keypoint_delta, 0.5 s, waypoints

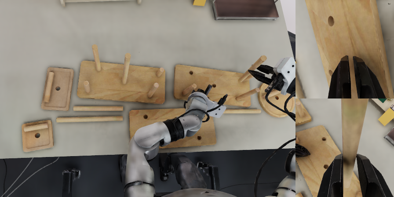R 410 518 247, -57 55 61, 60 -24 77, 15. L 305 678 220, 40 71 58, -26 69 -67, 4. Camera 704, 15 95 26, 99 -16 0

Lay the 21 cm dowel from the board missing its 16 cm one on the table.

R521477471577546509555545487 L498504498499502498501495504
